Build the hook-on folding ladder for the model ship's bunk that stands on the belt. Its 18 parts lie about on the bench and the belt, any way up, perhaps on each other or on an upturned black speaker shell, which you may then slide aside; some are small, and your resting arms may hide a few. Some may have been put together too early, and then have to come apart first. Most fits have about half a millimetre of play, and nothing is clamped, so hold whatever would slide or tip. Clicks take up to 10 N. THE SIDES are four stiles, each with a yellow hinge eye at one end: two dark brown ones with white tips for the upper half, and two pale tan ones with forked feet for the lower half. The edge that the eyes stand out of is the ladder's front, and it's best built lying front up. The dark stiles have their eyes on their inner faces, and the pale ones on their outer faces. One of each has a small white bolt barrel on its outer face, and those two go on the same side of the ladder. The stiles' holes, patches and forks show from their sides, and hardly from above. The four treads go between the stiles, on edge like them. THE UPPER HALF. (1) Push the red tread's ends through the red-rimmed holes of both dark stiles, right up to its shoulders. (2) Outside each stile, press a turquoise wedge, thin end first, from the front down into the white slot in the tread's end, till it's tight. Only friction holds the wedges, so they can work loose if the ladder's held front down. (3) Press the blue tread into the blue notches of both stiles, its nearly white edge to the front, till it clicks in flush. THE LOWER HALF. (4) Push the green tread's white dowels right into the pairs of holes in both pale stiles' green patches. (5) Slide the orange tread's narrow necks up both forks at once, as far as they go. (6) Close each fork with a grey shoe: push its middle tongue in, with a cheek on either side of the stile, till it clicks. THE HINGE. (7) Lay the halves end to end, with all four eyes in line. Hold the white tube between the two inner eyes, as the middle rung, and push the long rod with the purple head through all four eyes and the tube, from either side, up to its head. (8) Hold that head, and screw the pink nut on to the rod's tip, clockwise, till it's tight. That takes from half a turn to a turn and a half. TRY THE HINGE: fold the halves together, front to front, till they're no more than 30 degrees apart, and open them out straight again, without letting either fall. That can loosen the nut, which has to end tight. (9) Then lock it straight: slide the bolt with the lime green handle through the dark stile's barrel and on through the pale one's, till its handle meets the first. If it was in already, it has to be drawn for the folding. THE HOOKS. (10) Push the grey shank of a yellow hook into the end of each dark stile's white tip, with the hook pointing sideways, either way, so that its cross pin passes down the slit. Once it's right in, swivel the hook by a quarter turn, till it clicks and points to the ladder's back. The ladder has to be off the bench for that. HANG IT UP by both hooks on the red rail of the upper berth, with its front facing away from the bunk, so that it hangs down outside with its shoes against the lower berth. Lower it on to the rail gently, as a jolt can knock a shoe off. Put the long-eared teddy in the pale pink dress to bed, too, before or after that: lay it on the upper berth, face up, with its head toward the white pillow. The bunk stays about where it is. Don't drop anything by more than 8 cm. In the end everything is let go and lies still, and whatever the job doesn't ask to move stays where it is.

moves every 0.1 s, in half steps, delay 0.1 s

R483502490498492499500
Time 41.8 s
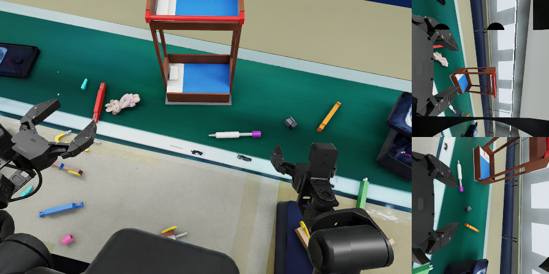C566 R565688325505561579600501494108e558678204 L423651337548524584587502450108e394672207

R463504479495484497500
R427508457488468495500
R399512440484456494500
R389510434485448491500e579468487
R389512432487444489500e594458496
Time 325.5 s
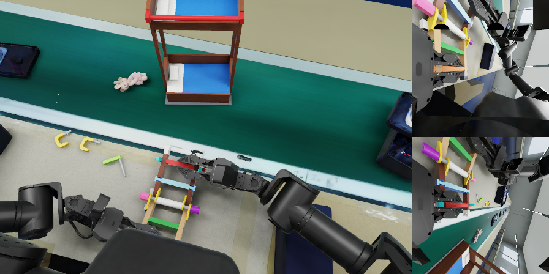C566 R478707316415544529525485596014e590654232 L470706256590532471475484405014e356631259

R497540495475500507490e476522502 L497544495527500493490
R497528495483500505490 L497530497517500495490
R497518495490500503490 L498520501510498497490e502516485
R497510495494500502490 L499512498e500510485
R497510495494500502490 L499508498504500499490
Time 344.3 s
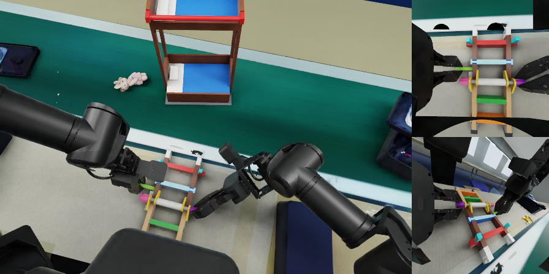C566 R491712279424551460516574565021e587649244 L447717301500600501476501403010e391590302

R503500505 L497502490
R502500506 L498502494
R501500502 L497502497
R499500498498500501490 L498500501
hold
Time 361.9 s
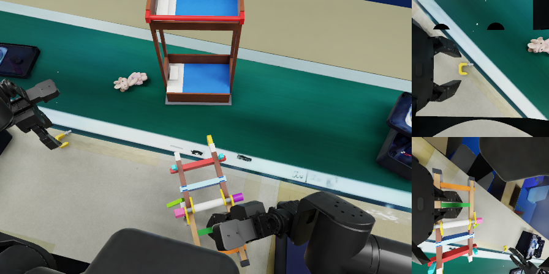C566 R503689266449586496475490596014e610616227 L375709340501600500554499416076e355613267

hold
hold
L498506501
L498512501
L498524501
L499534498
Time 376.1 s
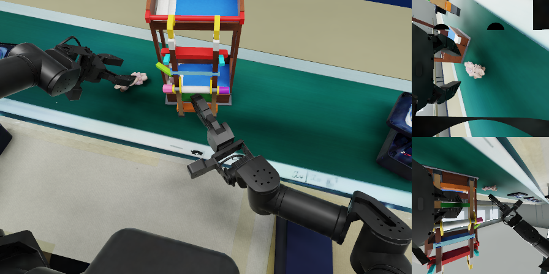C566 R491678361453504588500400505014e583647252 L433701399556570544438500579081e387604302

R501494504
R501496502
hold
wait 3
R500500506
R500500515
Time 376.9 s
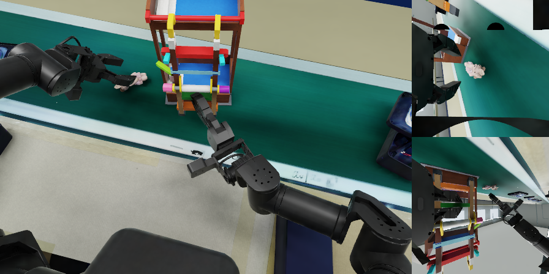C566 R491678362453504588500400504014e583646253 L433701399556570544438500579081e387604302

R499500527
R500500537
R501498543498498501490
R502498545
R502502539
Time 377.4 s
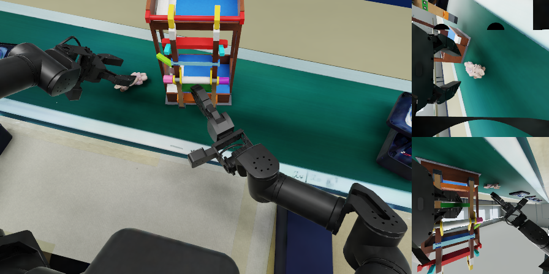C566 R491677371453504588500400505014e579646256 L433701399556570544438500579081e387604302

R500510531
R499520519
R501526510
R499532504
R498538501500500500490
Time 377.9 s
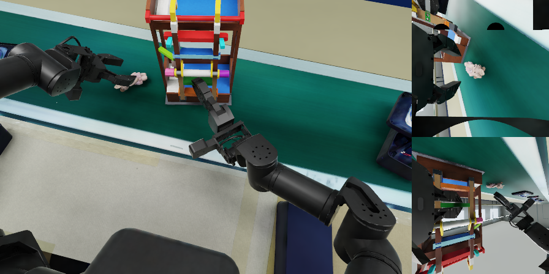C566 R491681376453503588500400504014e575646259 L433701399556570544438500579081e387604302

R498532499
R498528499500500500490
R498520499
R497518497501498498490
R499512496
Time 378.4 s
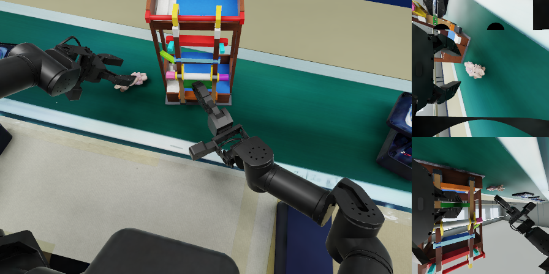C566 R491685376453502588501400502014e573648259 L433701399556570544438500579081e387604302

R499510498
R499508498
R499508498
R499506498
R499506496
R499506498
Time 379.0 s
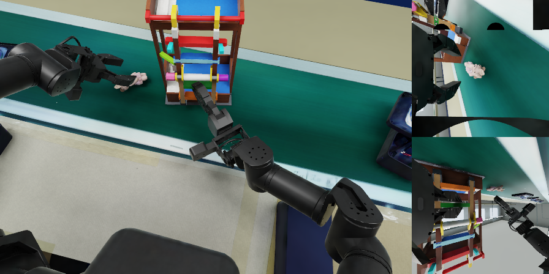C566 R491686376452502588500400502014e572648259 L433701399556570544438500579081e387604302

R499504498
hold
hold
hold
hold
R500500500500500500521 L502504501
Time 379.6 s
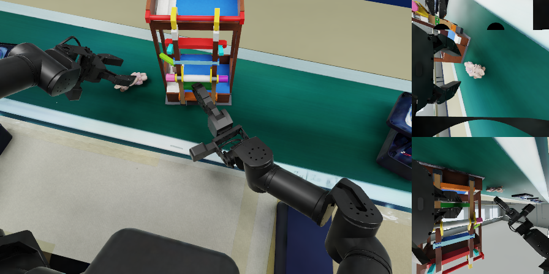C566 R491686376452502588500400503014e572648259 L433701399556570544438500579081e387604302

R500500500500500500521 L503510503
R500500500500500500518 L509522504500502500500
R502504499498500501507 L514532507502504499500
R506504492 L517542508500506500500
R510504485 L515548509499506498500
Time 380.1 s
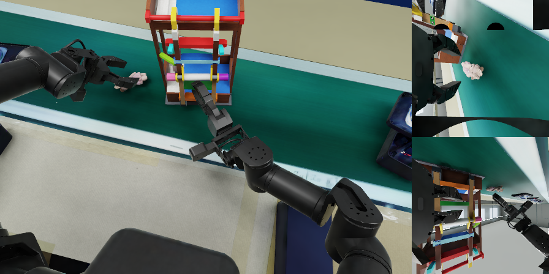C566 R491686376452502588500400502033e573648259 L435706400557570543440500580081e390608304

R522506467 L515546510500506500500
R530506449 L510544508
R533496437493500496500 L510528508502502499500
R536484434486500493500 L505516505
R535464437481500491500 L501506502500500500460
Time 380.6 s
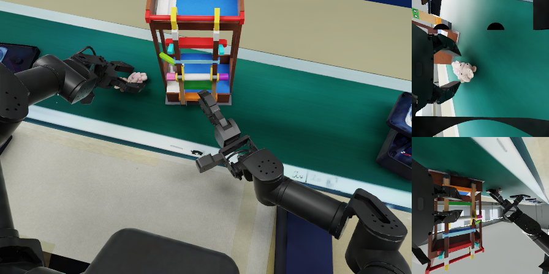C566 R497684364453507588498400507033e584645252 L438716402558570540443500582081e397617306

R534454441478500487500 L502500501500500500460
R524460456483500490500 L501498502499500498460
R516472473488500495500 L501498502499500498460
R507490488493500498500 L501500502500500500460
R505498497 L502498501500500500460
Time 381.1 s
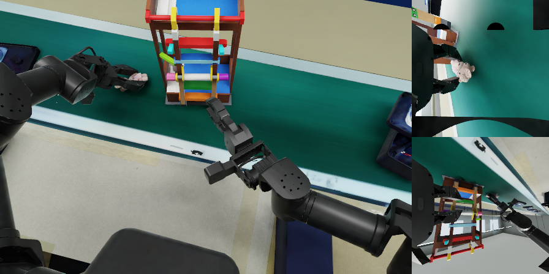C566 R502676354453522586490402520033e595637245 L439716402559570540444500583053e397617306

R504506499 L500482500500500500460
R504506499 L500468500
R504506499 L499432498
R504506499 L500408494
R502506499 L504380491502502499490
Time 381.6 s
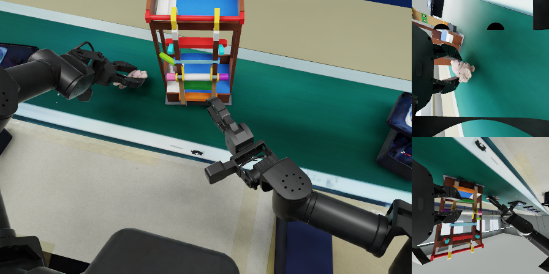C566 R503676354454522586490402520033e596636245 L439705401559571540444501583053e394608305

R502504499 L506372484
L507366481502504499490
L507366481
L507364481501504498490
L507364480501506498490
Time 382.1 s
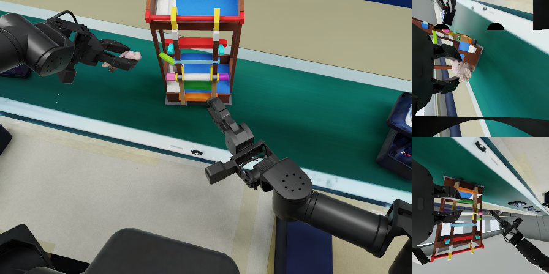C566 R503676354454523586490403520033e596636245 L441673396560571538446501584053e386588297

L505366480
L505366480502504499490
L507366480
L507366481502504501490
L507366480
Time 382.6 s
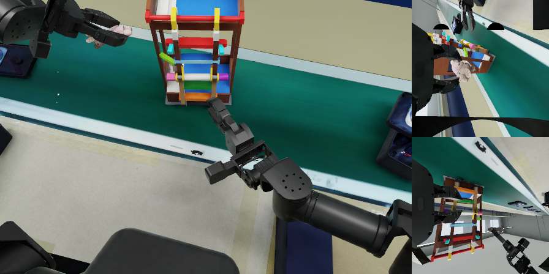C566 R503676354454523586490403520033e596636245 L442640390561571535450501586053e384573289

L506366482502502499490
L519376487502504499490
L535388491502504499490
L565414497502506499490
L586434506502506499490
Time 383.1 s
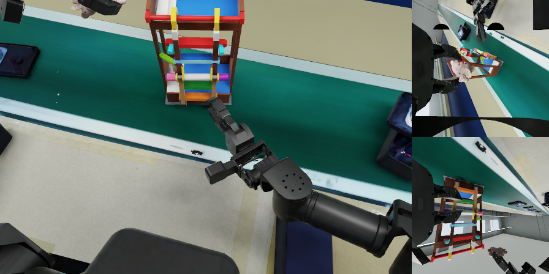C566 R503676354454523586490403520033e596636245 L448614386562571533452500588053e392562285

L608460511500506500490
L616474517502506499490
L616490525500508500490
L610500531500506500490
L603516537499504498490
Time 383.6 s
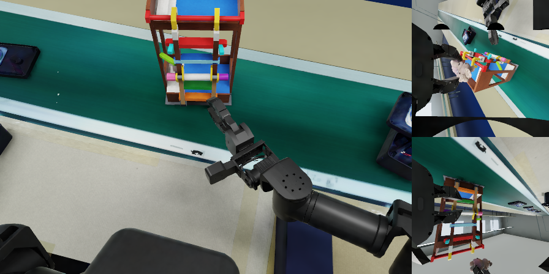C566 R503676354454523586490403520033e596636245 L479606391564571530458499591053e416561293

L595522539499504498490
L570538539
L551548536
L526542528
L517530518
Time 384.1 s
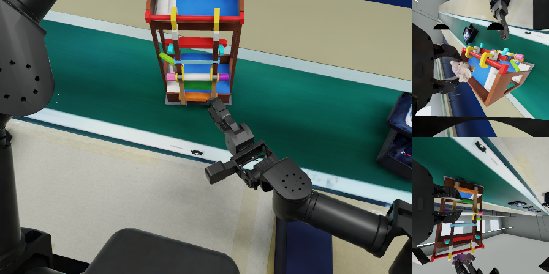C566 R503676354454523586490403520033e596636245 L497614399565570528460500592053e436572301

L505512511
L501504504
hold
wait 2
L502504501
L505510503
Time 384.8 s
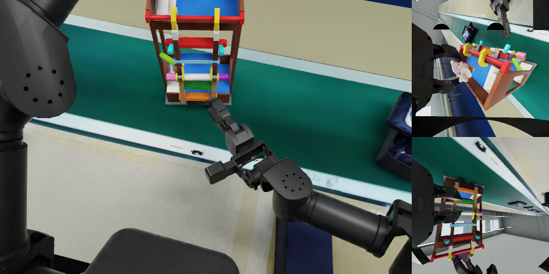C566 R503676354454523586490403520033e596636245 L497616400565570529460500592053e439576303

L511524503
L518534504
L518538499
L514538498
L508532498
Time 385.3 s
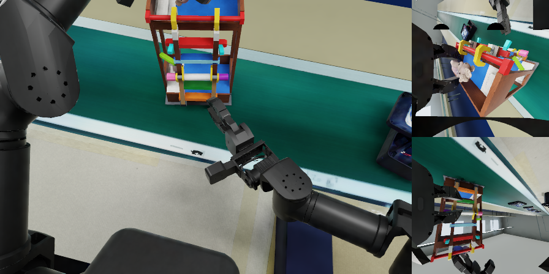C566 R503676354454523586490403520033e596636245 L500623401565570529460499592053e439578304

L502528499
L501520498
L501516498
L503506497500500500514
L502500499500500500505e489506505
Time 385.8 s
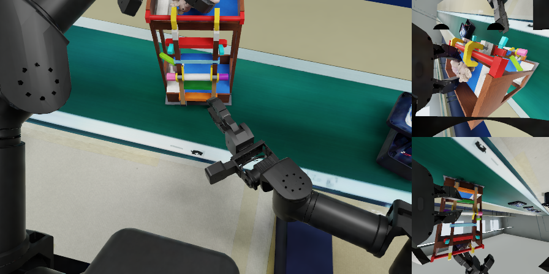C566 R503676354454523586490403520033e596636245 L501629401565571529460500592054e436578304

L502496499e489508505
L506496500
hold
hold
L498490501
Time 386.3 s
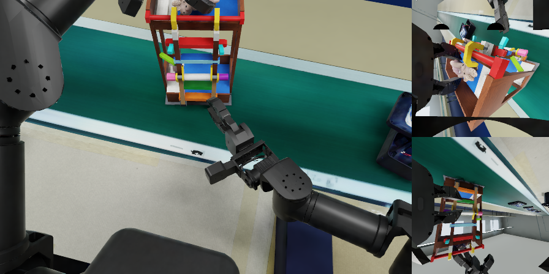C566 R503676354454523586490403520033e596636245 L501628401565570529460500592058e435579305

L498480501
L490462494499500498510
L479448491502500499510
L460440484502498499510
L451442472500500500505
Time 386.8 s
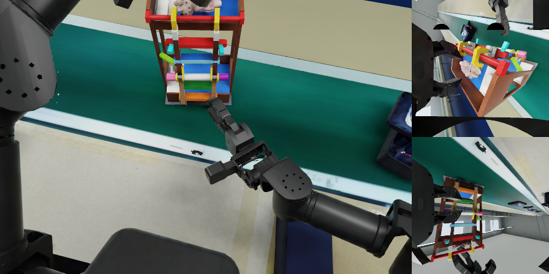C566 R503676354454523586490403520033e596636245 L497619399565570529460499591067e431574302

L441444458
L435444449
L439448450
L447454456
L463470469
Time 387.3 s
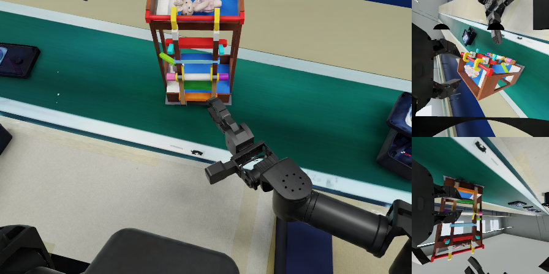C566 R503676354454523586490403520033e596636245 L481607388565570528460500592069e415563295

L475480482
L489490490
L495496497
hold
hold
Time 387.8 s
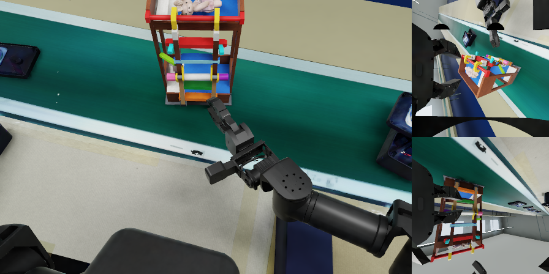C566 R503676354454523586490403520033e596636245 L478604386565570529460500592069e410560292

hold
hold
hold
hold
hold
hold
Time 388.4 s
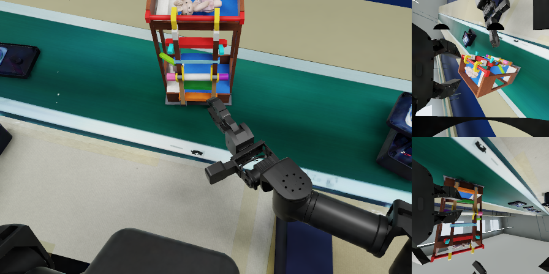C566 R503676354454523586490403520033e596636245 L478604386565570529460500592069e409560292

hold
hold
hold
hold
hold
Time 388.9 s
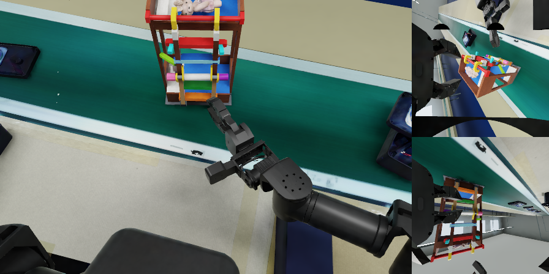C566 R503676354454523586490403520033e596636245 L478604386565570529460500592069e409560292

done
